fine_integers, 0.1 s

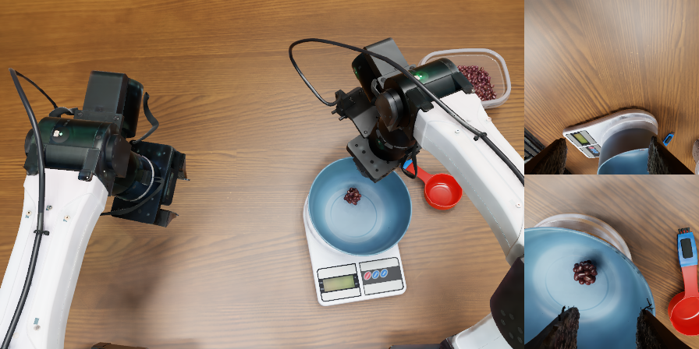R 306 -134 152, 3 3 -100, 55 -83 -1, 32. L 250 167 209, 8 -29 -95, 96 -25 16, 48. Camera 33 42 912, 33 0 -95, -4 -100 -1
30610,-13384,15187,-29855,-8970,-546,3164,24970,16689,20887,22723,17211,-1681,4786

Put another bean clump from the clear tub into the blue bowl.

33481,-16873,15015,-30457,-7330,-738,3186,24974,16686,20888,22718,17226,-1660,4804
